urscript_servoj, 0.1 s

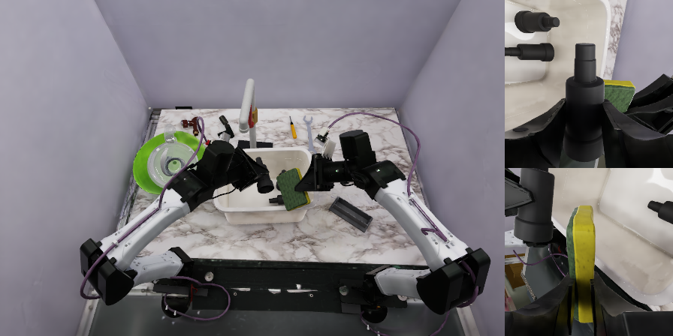R joints 27 75 71 -40 -39 26, 231 -51 260, 20 81 -54, 40 -57 -71, 13. L joints -36 63 60 -28 3 -70, 260 70 268, 66 -53 -53, 19 -57 80, 37. Camera -162 30 974, 53 8 -85, 10 -99 -3
servoj([0.4706, 1.3170, 1.2359, -0.6979, -0.6732, 0.4459]) # right
rq_move(219) # right
servoj([-0.6351, 1.1077, 1.0462, -0.4966, 0.0539, -1.2231]) # left
rq_move(153) # left

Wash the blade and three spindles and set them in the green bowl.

servoj([0.2908, 1.3460, 1.3422, -0.9535, -0.7675, 0.2250]) # right
rq_move(255) # right
servoj([-0.5897, 1.0876, 0.9639, -0.3966, 0.0512, -1.2462]) # left
rq_move(255) # left
